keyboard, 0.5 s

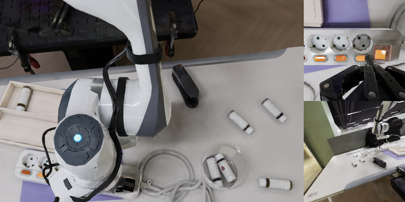R -98 737 139, 1 100 0, 98 -1 -18, 0. Camera 788, 0 89 45, 100 0 0

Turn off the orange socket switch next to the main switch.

> a37 r43 w28 i6 q1 l1 z40
